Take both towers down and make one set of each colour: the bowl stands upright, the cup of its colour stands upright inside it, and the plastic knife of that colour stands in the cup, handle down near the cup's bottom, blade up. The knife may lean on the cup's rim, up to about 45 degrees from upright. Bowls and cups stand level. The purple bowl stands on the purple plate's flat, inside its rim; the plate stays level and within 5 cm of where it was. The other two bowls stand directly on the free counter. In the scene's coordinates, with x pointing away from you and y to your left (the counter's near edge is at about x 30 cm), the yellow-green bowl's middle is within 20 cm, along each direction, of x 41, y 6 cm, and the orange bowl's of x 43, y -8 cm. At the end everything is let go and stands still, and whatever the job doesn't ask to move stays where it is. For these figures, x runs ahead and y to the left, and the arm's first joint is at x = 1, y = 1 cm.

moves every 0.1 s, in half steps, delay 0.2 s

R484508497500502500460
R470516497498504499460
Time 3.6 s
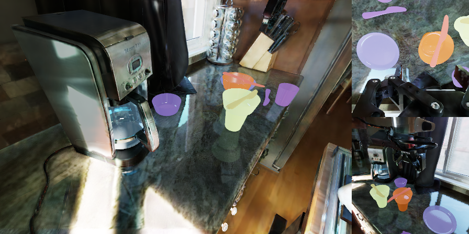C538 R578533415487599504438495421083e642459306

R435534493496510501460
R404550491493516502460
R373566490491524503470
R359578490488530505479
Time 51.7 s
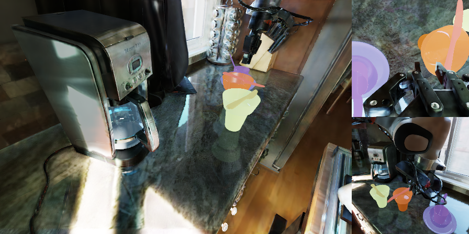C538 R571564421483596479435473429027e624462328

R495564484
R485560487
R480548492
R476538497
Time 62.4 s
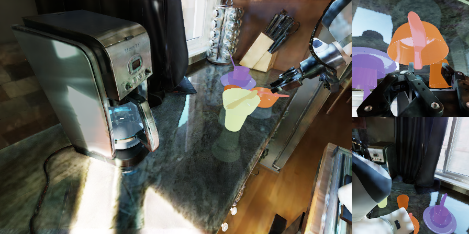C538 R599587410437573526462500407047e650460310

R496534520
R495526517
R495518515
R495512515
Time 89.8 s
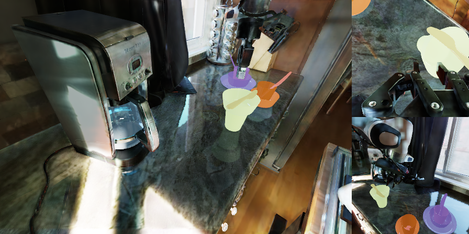C538 R556565387496596473479473406031e626459315

R496560486503496505500
R491546489503496505500
R488536492503496505500
R487522496502498507500
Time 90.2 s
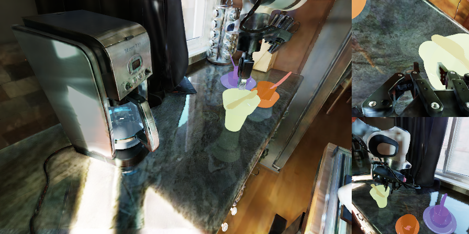C538 R557573385497596473478473406031e625459315

R487514500502498507500
R487506500502498507468
R487502500500498506468
R487498500500498506472
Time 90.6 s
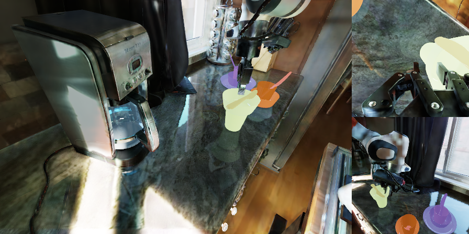C538 R557577384497596474478474406030e625460316

R487496500500498506481
R487496500500498506490
R489496501500498506500
R489496501500498506500
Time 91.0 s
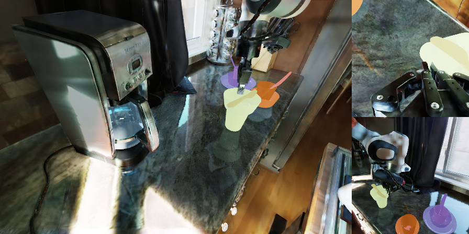C538 R557577384497596474479474406003e625460316

R489496501500498506500
R489496501
R489496501
R494496500
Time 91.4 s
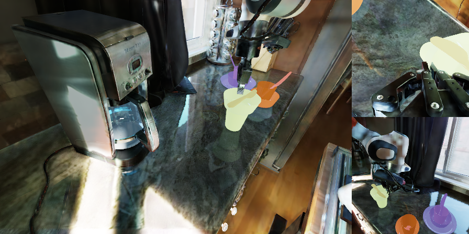C538 R557577384496596474479474406003e625460316

R498496499
R500498500
hold
hold
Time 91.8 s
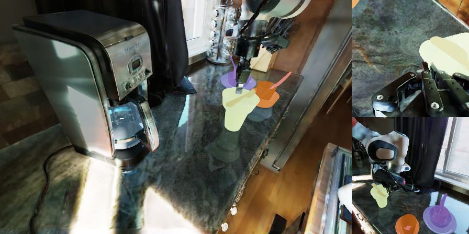C538 R555577384494596474480473406003e625459316

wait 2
R496484499
R492468500
R455452505
R420440507
R382454509
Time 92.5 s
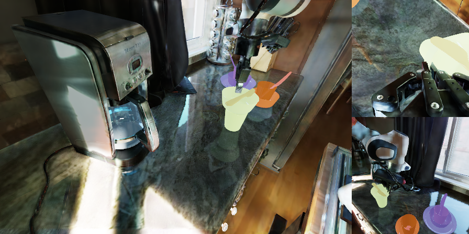C538 R555575385494597475481474405003e625459316

R356476512495504494497
R349524516494504494497
R352564519492504491497
R378606523492504491497
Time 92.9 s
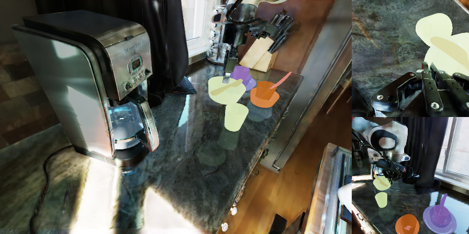C538 R539567386491597477483476404003e621461318

R399634527494506492497
R433638525496506492497
R458628521498504493497
R476598518500504494497
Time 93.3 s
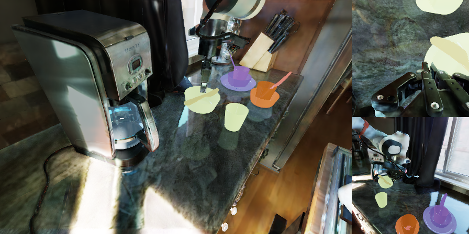C538 R522579386492596474483473405003e610466330

R484572512502504494497
R488548511
R491536508
R492524506
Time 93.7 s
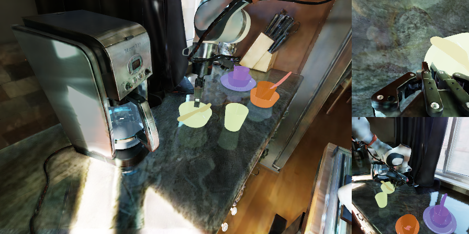C538 R519595388493596473481472406003e603472337

R494518506
R494514505501500496523
R496510505501500496523
R496510505501500496521
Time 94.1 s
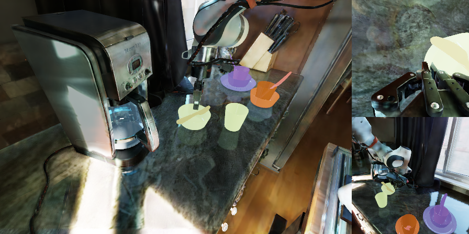C538 R519597388493596473481473406004e602472338

R496510505501500496512
R496510505
R496510505
R497506503
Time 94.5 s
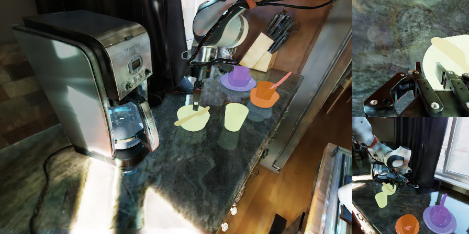C538 R519597388493596474481473406026e602473338

R499502504
hold
R504498501
R503498499
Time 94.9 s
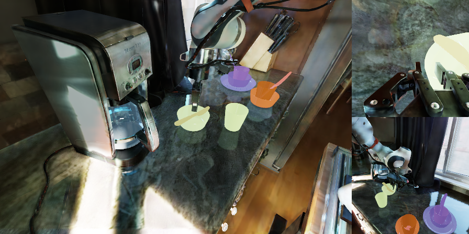C538 R518598389494596474480473406026e601474339

R503498497
R501498496
R503498497
R503498497
R503498497
R503498497
R503498497
R503498497
R503498497
R503498497
R503498497
R503498497
R503498497
R503498497
R503498497
R503498499
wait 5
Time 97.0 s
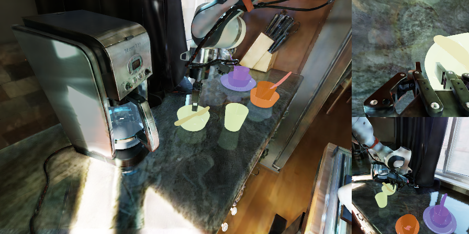C538 R518598389494596474480473406026e602473339

hold
R501484504
R501468509
R502444513505490506500
R502426520509482511500
R505416512516460524521
R510414501518444535521
R514428475519432546518
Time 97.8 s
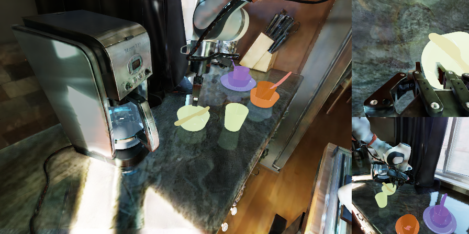C538 R518591390493597476485475404027e604471336

R514442454517426553509
R517462438514426557500
R519476431511426558500
R516496436509434553500
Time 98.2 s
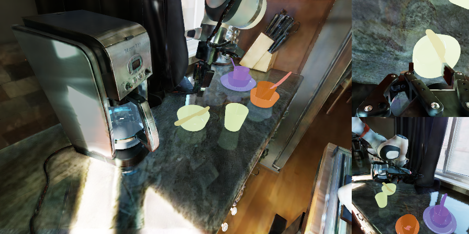C538 R519580386480596478521483404047e612465328

R509512444506442548500
R501522465505458537500
R493528483503468530500
R489520501504482520500
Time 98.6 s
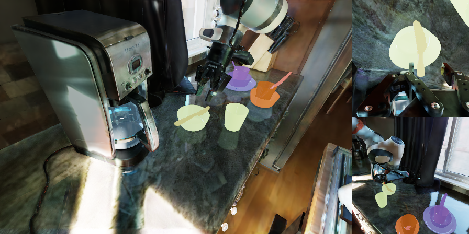C538 R522579374465588469557493418047e617462321

R486512510504490516500
R483506516503496511500
R483504516503498509500
R483506516503498509500
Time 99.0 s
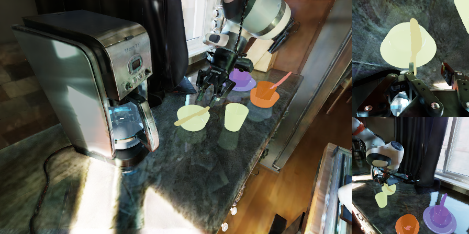C538 R523581372463587466563497422047e617462321

R483506516503498509500
R485506514502500507500
R488506511
R491502508
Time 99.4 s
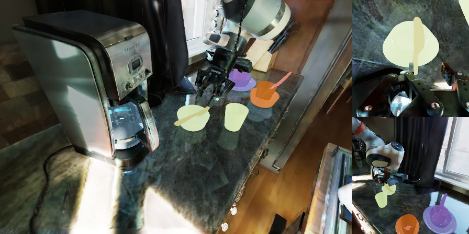C538 R522581373461586467563499423047e617462321

R492498504
R493496502
R496496501
hold
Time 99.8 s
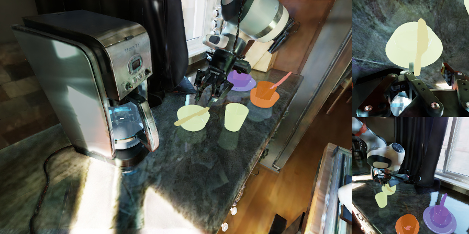C538 R521582374460586467563500423047e617462322

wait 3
R492506493
R480512490499504497500
R469526484
R462536482501508498500
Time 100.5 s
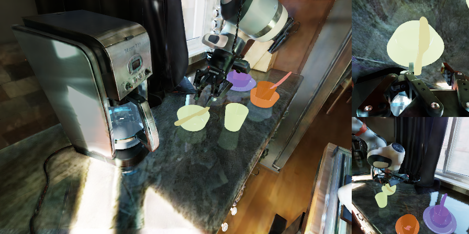C538 R520582374460585467564500423047e616462323

R465546483499506497500
R473552485499506497500
R482550490
R485544495
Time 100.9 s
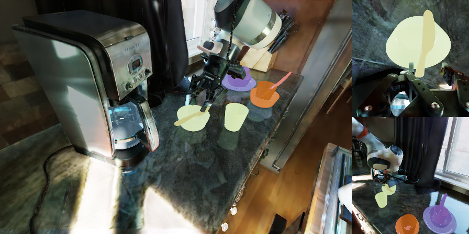C538 R516586371459585468563500422047e614463325

R489534496
R489524496
R490516497
R492508498
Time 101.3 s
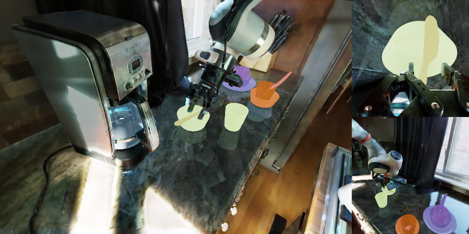C538 R515593371460586468561499421047e611465328

R494502498504498501460
R494500498504498501460
R494496498502498501460
R497494497502498501466
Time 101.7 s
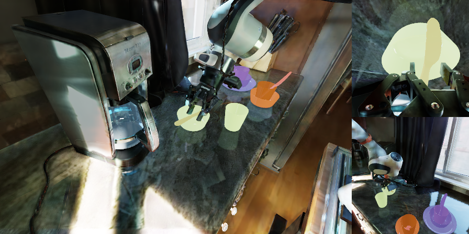C538 R514594371459586468561499421034e610466329

R498494499502500501475
R502496501500500500483
R504498501500500500483
R504498501500500500483
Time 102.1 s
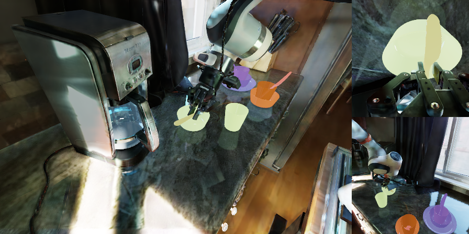C538 R513594370459586468561500421017e609466329

R504498501
R504498501
R504498499
R503498499
R503498499
R503496497
R503496499
R503496499
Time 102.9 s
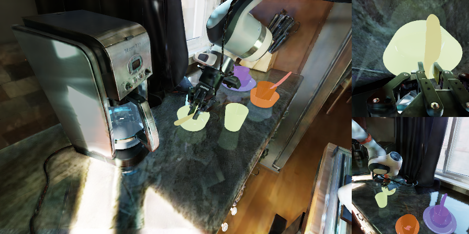C538 R513594371459586468561500421017e609466329

R503496499
R503496497
R503498497
R503498497
R503500497
R503500497
R503500497
R503500497
hold
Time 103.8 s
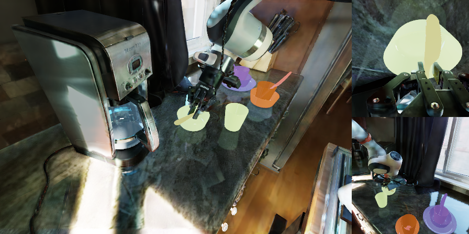C538 R513594371459586468561500421017e610466329

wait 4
R502486501503500497490
R502472501504502495490
R516444503514502481490
R532424504522504469490
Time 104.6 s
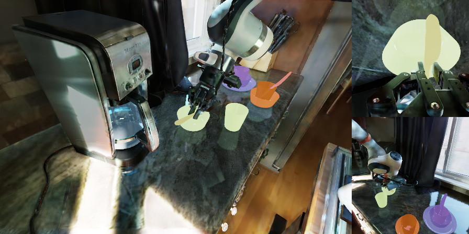C538 R513593370459586468561500421017e611465327

R549410503532506458490
R561404500536508451490
R573410502539508447490
R577420507542510446490
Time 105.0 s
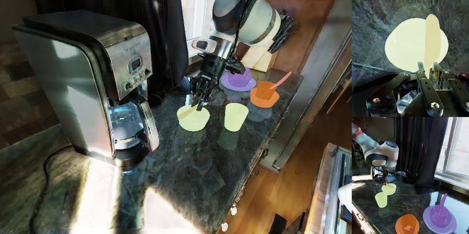C538 R518581371475594479562499421017e616462320

R578428512544510445490
R573434514544510445490
R569436515544510445490
R566436518546510447490
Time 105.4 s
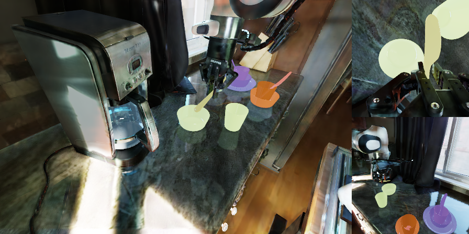C538 R532570370503600499560497420017e622459310

R569438521546508447490
R571438522546508447490
R573452522542506452490
R573466522541506456490
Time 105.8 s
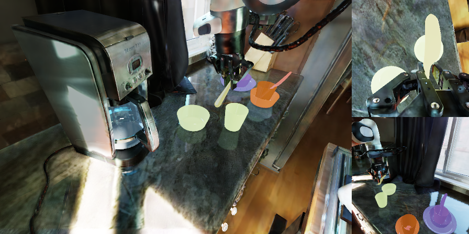C538 R546561371531593517557496418017e624459305

R548494521533504468490
R528516519526504477490
R505520516519502487490
R491516516514500494490
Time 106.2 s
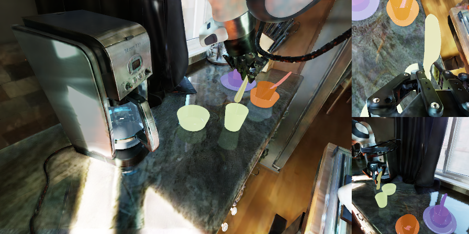C538 R556558372548583528555496417017e624459304

R483510516511500497490
R479504514511500499490
R479502514511500499490
R479502514511500499490
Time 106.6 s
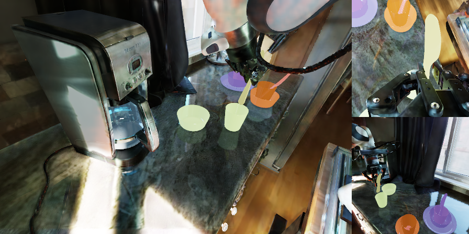C538 R559560372552580530554496416017e623459305

R478502510508500500490
R481502509
R485502508
R492500506
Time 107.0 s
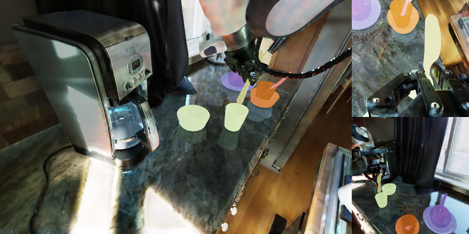C538 R557560373552579533554499416017e622459306

R499500504
hold
R504498501
R504498501
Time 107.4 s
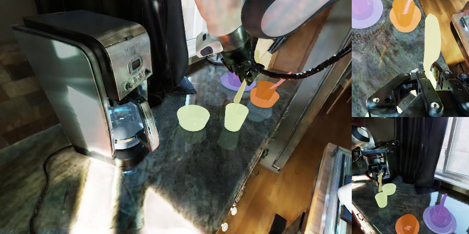C538 R555560374552579533554500416017e621459307

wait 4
R503514497
R503528497
R503548497
R501566496
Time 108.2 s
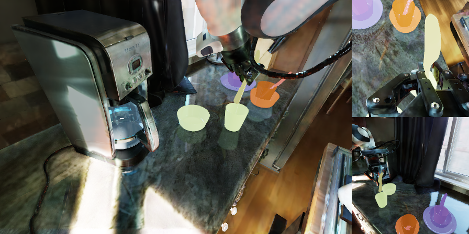C538 R556560374552579533554500416017e621459307

R501576498
R500580500
R499578502
R499576502
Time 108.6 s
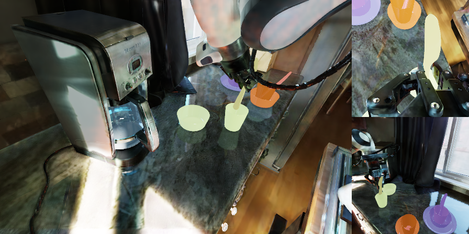C538 R556568373552579533554499416017e619460309

R500566500
R500558500
R500550500
R500546500
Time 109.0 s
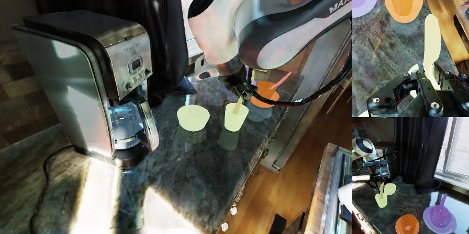C538 R556577373552579533554499416017e616461313

R500534500
R500526500
R499518502501500503514
R499514502501500503514
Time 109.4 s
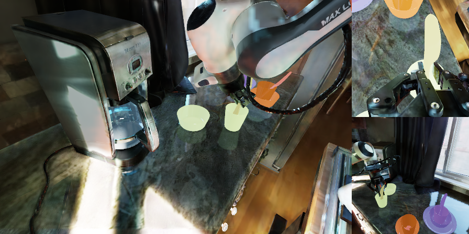C538 R556581373552579533554499416017e614461315

R502512501501500503514
R502512501501500503506
R502510501
R502508501
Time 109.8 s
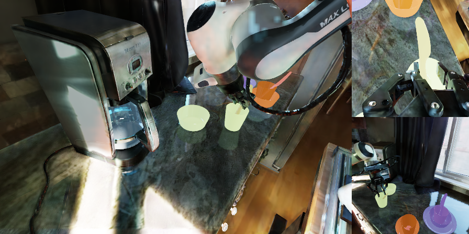C538 R556582373552579533554500416031e614462315

R502504501
hold
hold
hold
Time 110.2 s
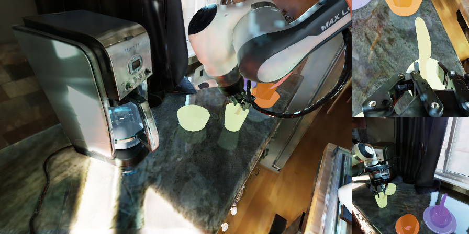C538 R556583373552579533554500416031e614462315

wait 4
R490484493
R481470488
R476458484491500508500
R474446482483502516500
R476438484468502528500
R473434492458502539500
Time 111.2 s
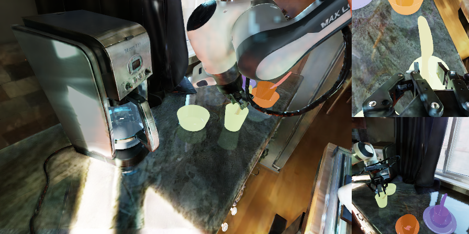C538 R554581373550580533554501416031e615461314

R472444508452502548500
R471456520449502551500
R472476529451500550500
R470494530454500547500
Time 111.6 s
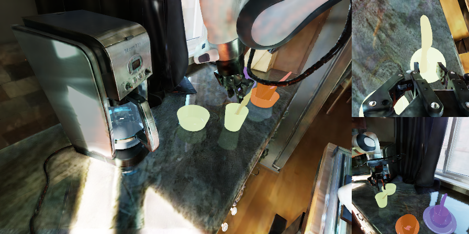C538 R549574373531594512552494415031e621460311

R471506525463498537500
R474510517472496529500
R475508507481496519500
R475504499486496512500
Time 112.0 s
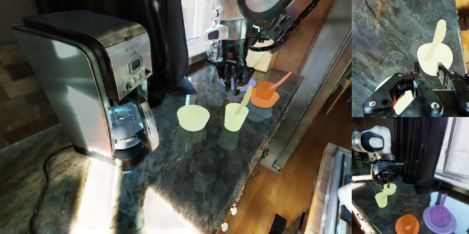C538 R547573379512599495552489415031e623459312

R478500495491496508500
R481496494492496506500
R483496495492496504500
R483496495492496504500
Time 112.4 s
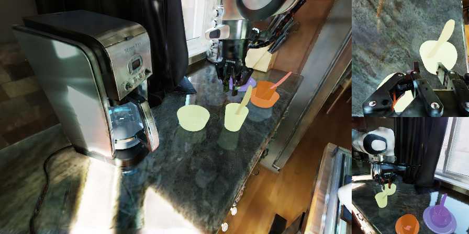C538 R546574380509599492552488415031e623459313

R487496496494496505500
R493498496
R499498496
R503498497
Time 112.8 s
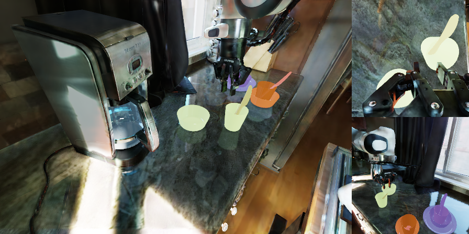C538 R544574379507599490554488416031e623460314

R503498497
R503498497
R503498497
hold
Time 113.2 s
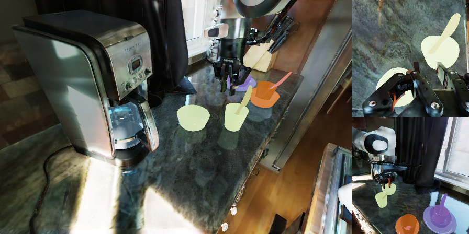C538 R544574379506599489554488417031e622460314

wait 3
R508514500
R515530500
R519552500
R519570500
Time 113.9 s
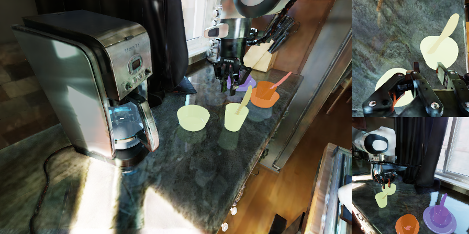C538 R545574379507599489554487417031e622460314

R513574500
R509572499
R504558499
R504546501
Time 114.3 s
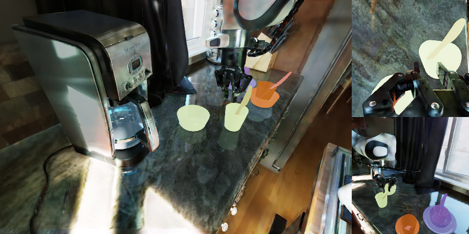C538 R547582378508599487554485417031e621460316

R501532503
R501522504
R501514504506498502469
R501510504506498502469
